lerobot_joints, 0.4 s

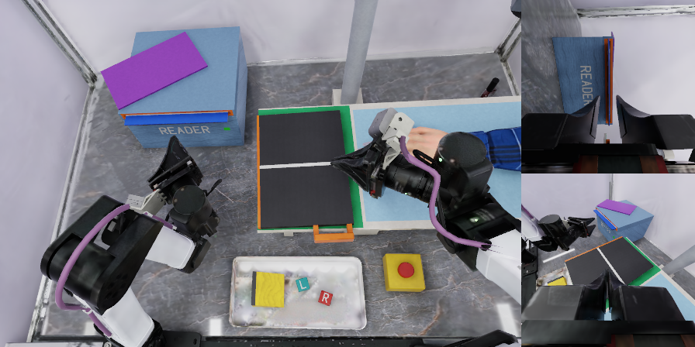R joints 23 72 44 17 -39 -7, 309 -58 239, 45 88 -14, 89 -45 1, 0. L joints -24 105 23 83 -63 -89, 390 276 142, 78 62 0, 0 0 100, 31. Camera -4 4 835, 43 11 -89, 6 -99 -10
{"right_j1.pos": 23.1, "right_j2.pos": 71.7, "right_j3.pos": 44.1, "right_j4.pos": 17.1, "right_j5.pos": -38.9, "right_j6.pos": -7.2, "right_grip.pos": 0, "left_j1.pos": -24.2, "left_j2.pos": 104.8, "left_j3.pos": 23.2, "left_j4.pos": 82.8, "left_j5.pos": -62.5, "left_j6.pos": -89.4, "left_grip.pos": 38}

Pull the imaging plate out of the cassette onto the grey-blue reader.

{"right_j1.pos": 23.1, "right_j2.pos": 71.7, "right_j3.pos": 44.1, "right_j4.pos": 17.1, "right_j5.pos": -38.9, "right_j6.pos": -7.2, "right_grip.pos": 0, "left_j1.pos": -24.6, "left_j2.pos": 103.7, "left_j3.pos": 22.4, "left_j4.pos": 82.6, "left_j5.pos": -63.2, "left_j6.pos": -89.6, "left_grip.pos": 39}
